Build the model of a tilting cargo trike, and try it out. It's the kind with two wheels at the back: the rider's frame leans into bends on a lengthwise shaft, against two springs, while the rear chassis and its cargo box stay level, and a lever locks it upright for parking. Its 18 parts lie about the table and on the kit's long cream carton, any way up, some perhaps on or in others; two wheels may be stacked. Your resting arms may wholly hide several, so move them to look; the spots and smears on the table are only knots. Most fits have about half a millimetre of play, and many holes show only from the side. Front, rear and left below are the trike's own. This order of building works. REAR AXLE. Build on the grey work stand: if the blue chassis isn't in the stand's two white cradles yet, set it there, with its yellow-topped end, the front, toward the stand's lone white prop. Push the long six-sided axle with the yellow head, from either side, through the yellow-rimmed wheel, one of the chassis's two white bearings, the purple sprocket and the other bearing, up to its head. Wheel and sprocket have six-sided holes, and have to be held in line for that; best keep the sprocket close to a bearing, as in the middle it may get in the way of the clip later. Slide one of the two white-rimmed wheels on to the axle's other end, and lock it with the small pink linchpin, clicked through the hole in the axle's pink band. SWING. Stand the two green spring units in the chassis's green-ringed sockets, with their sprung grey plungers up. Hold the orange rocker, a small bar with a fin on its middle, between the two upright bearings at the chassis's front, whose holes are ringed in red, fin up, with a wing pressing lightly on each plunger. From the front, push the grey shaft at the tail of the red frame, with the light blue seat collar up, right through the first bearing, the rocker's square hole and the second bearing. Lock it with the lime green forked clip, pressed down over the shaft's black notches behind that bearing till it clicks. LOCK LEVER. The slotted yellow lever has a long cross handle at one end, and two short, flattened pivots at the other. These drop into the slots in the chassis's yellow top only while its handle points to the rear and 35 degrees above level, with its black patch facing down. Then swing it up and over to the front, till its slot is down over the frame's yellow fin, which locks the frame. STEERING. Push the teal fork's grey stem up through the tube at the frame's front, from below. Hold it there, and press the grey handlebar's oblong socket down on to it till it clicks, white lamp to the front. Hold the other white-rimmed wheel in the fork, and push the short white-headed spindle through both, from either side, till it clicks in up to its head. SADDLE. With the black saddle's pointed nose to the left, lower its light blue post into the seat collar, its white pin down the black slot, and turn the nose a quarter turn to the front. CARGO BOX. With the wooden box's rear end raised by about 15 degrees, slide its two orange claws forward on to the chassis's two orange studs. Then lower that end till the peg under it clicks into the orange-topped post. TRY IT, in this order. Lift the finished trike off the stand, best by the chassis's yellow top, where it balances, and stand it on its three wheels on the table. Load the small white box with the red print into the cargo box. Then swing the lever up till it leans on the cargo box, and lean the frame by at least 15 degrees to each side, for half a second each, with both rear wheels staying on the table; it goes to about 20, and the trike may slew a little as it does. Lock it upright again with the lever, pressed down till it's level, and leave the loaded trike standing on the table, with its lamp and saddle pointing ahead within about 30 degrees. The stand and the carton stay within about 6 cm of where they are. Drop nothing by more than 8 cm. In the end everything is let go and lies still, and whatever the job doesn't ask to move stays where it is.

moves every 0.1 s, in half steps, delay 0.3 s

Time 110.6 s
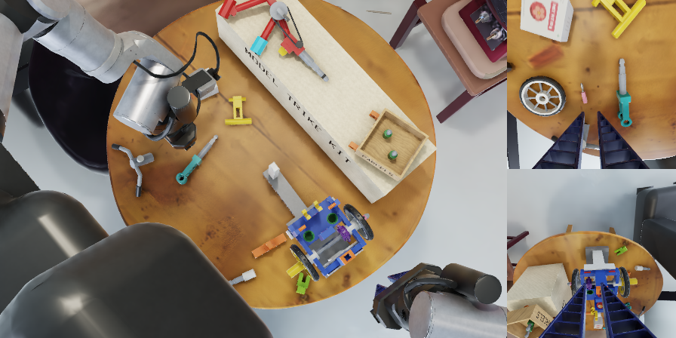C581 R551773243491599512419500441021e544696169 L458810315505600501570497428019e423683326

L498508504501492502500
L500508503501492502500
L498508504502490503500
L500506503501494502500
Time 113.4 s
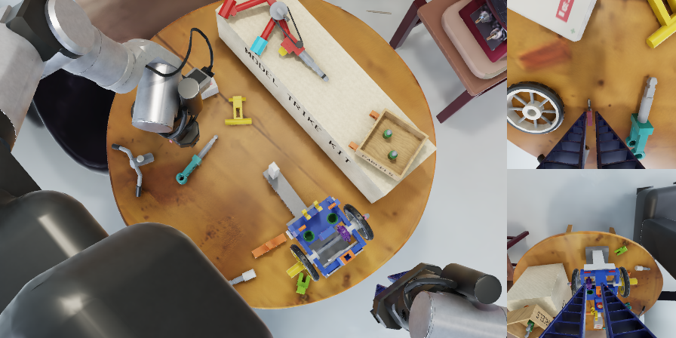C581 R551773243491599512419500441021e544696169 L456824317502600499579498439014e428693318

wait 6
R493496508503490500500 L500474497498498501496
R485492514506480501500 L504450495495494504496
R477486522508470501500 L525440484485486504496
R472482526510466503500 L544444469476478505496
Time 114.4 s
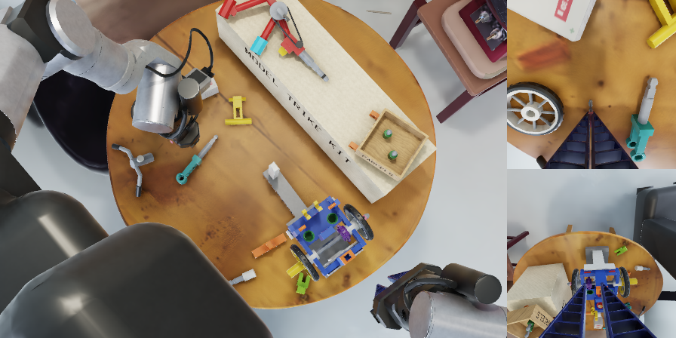C581 R550773243490599512420500440021e544696169 L456823317501600499580498440005e428693319

R470480527511464502500 L550452470475476504496
R470480527510462500500 L548458474476476505496
R469480528510462500500 L541460474475474506496
R469480528510464503500 L547460472475474506496
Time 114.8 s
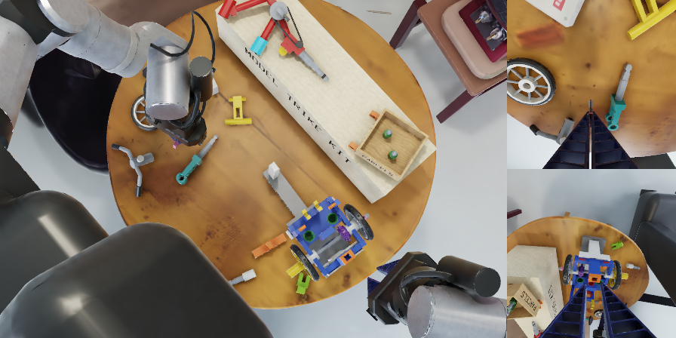C581 R545770248485598516437503422021e545695172 L462811311498599484588494452005e429687323

R468480527510464503500 L544464472475474506496
R470482527508464501500 L547464469476476505496
R469482526508464501500 L544464472476474505496
R470482527508462501500 L546462471475474506496
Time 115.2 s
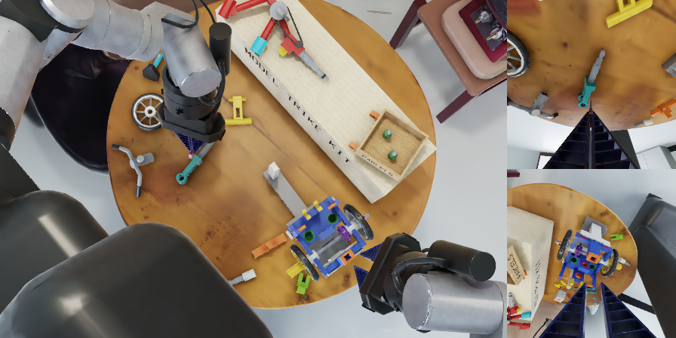C581 R539766253480596518458508410021e546694175 L468804305497594467595492469005e431687323

R472482526508464501500 L544462472475474506496
R470480527511464502500 L544462472475474506496
R469482526511464502500 L544462472475474506496
R469482526508464501500 L543462470475474506496
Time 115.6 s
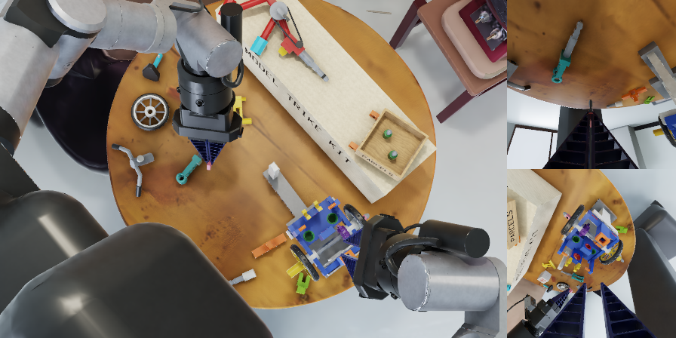C581 R532762258474595518484514402021e548694181 L477797298500586450599493489005e436689320

R469482526508462501500 L543462470475474506496
R469482526508462501500 L543464470475476506496e522520476
R471484524508464501500 L542464469475476506496e519520476
R469484526508464501500 L545462466472472506496
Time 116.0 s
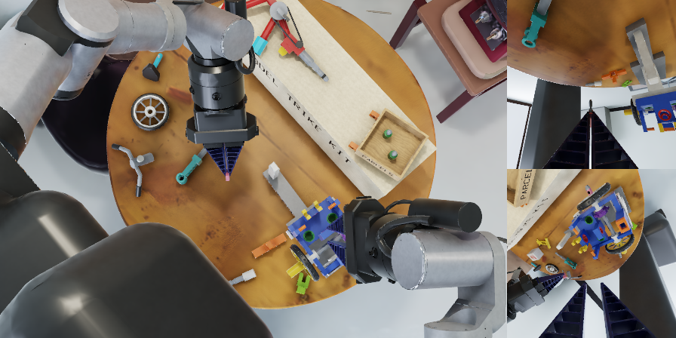C581 R525757264467593517514523404021e549693189 L486788290508574433599499511005e440692316

R465502526508468501500 L542462469472474506496
R459518526508470501500 L542462469473474508496
R477516512503484500500 L543462470475474506496
R496506505 L540462467475474506496
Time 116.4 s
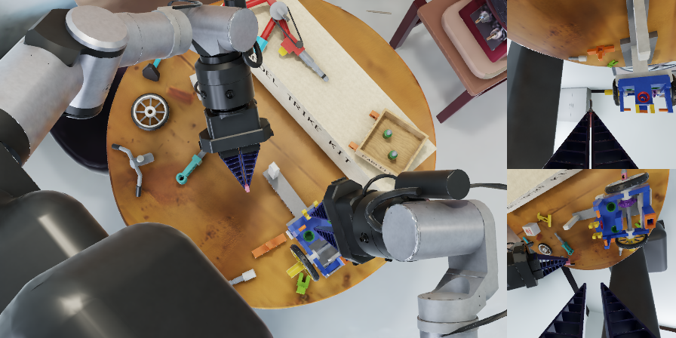C581 R518755269462591514538530412021e548692197 L495780283518560422596508528005e443695313

R504502502 L538464467475478506496
L531470474480482503496
L527474480484484502496
L513484488491492502496
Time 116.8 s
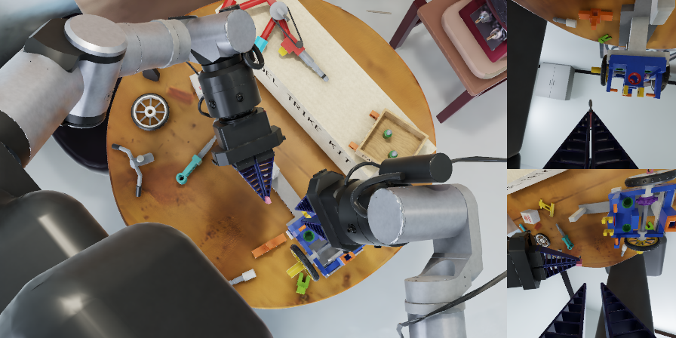C581 R515757271460591513543531415021e547692200 L503773277530547417588520543005e442697311

L511486492493494500496
L516486491491492502496
L514486492491492502496
L512488493493494500496
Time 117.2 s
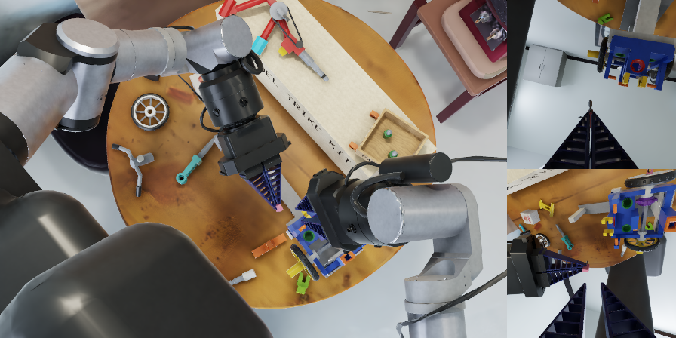C581 R515757271461591513544531415021e547692201 L506770274536541416584525548005e440699310

L510490493496496501496
L510490493496496501496
L508488494494496499496
L509490496496496501496
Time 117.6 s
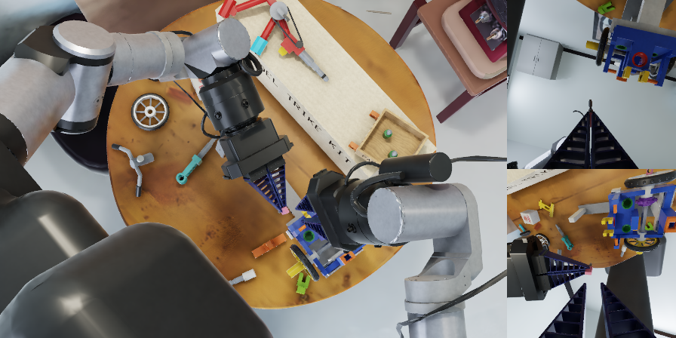C581 R515757271461591513544531415021e547692201 L509768272539537416581529551005e439700310

L509492496496496501496
L506494498
hold
L503496500
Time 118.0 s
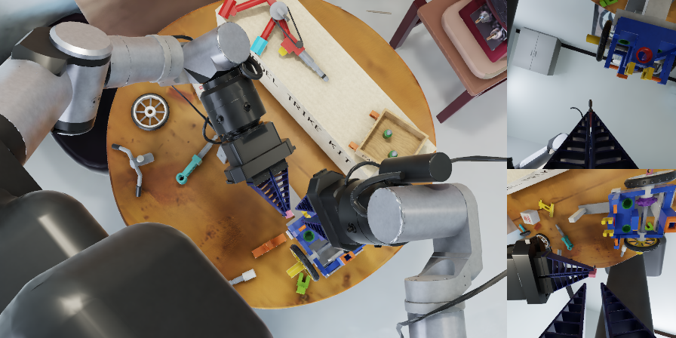C581 R515757271461591513544531415021e547692201 L510766271541535416580531552005e438700310

L503496500
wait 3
L500500500509502506496
L498500501517506510496
L494498499520510510496
L498500497520510510496
L499500498512506506496
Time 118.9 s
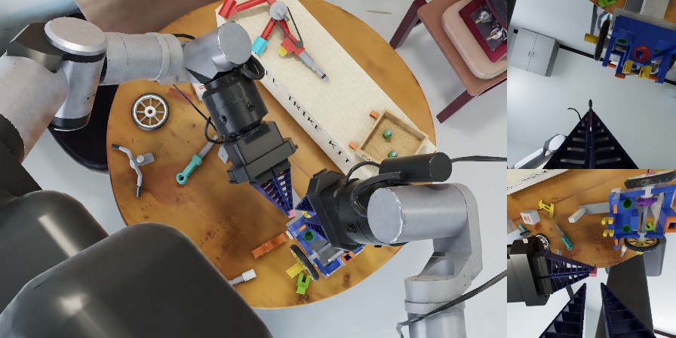C581 R515757271461591513544531415021e547692201 L510766272540541418579531553005e436698312

hold
L496502501
L497502502
L497504502
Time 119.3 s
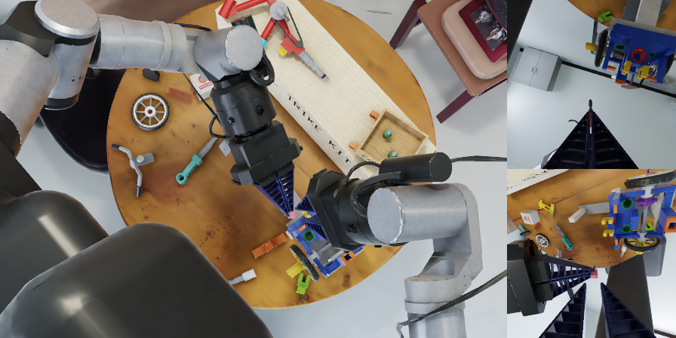C581 R515757271461591513544531415021e547692201 L510766271534549420579531553005e434694316

hold
hold
hold
hold
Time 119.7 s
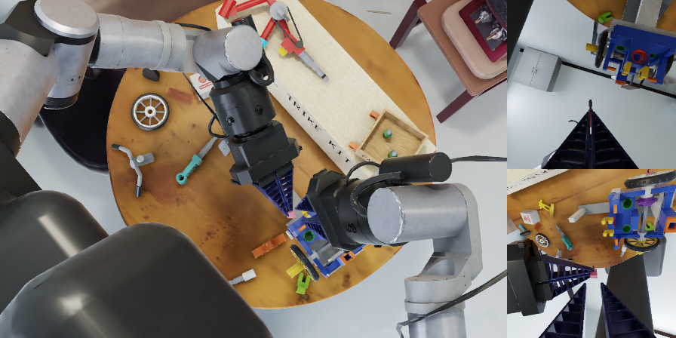C581 R515757271461591513544531415021e547692201 L510766271534550420579531553005e434694316

R496510501
R491518502
R489520498
R492518499
R494512499
R496508498
